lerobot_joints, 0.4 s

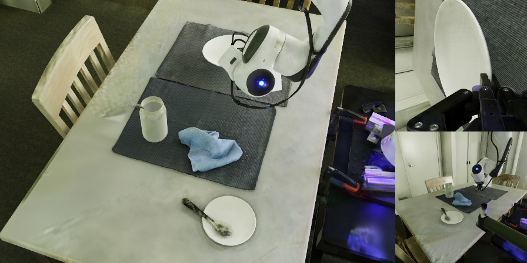R joints -10 25 11 -132 -99 128 59, 543 -139 85, 33 -74 -58, -25 53 -81, 6. Camera 344 826 977, 20 -59 -78, -95 -33 0
{"j1.pos": -10.1, "j2.pos": 24.9, "j3.pos": 10.6, "j4.pos": -132.4, "j5.pos": -98.5, "j6.pos": 128.0, "j7.pos": 59.5, "grip.pos": 6}

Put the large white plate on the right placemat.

{"j1.pos": -11.0, "j2.pos": 34.2, "j3.pos": 8.9, "j4.pos": -124.2, "j5.pos": -97.1, "j6.pos": 127.2, "j7.pos": 61.1, "grip.pos": 0}
